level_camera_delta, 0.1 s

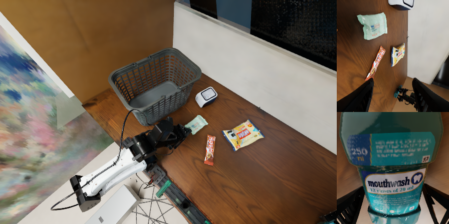R 705 800 -105, -1 100 2, 33 2 -94, 92. L 85 640 268, 77 51 39, 45 -86 23, 59. Camera 819, 0 85 52, 100 0 0

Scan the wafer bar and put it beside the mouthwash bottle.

R515447505501500494501 L500500500500500500499
